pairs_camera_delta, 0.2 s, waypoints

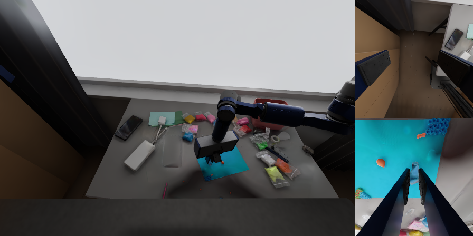R 145 188 660, 0 66 75, -97 18 -16, 14. L -597 -133 474, -1 51 86, 100 1 0, 86. Base. Head 0 49. Camera 646, 0 -66 -75

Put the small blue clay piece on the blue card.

R: position x=+0 y=+3 z=+4 grip=-3 | L: rotation rx=+0.1 ry=-0.1 rz=+0.0 | head pan=+0.0 tilt=-0.1
